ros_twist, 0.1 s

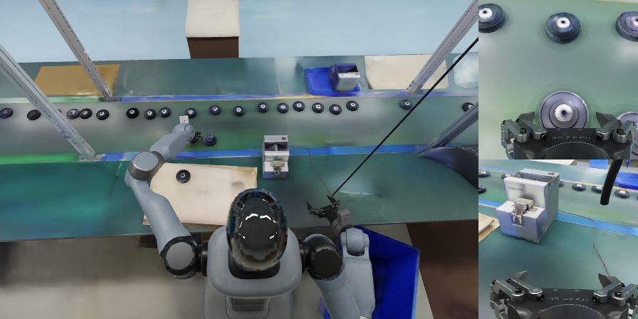R 303 -335 108, 79 21 -58, 27 -96 1, 103. L 743 297 11, 50 4 -87, 8 -100 1, 94. Camera -126 36 1298, 48 -1 -88, -3 -100 -1

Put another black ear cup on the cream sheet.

right_twist: {linear: {x: 0.000, y: 0.000, z: 0.000}, angular: {x: 0.00, y: 0.00, z: 0.00}}
right_gripper: {position: 0.103}
left_twist: {linear: {x: 0.005, y: 0.008, z: 0.005}, angular: {x: 0.00, y: -0.01, z: 0.02}}
left_gripper: {position: 0.064}
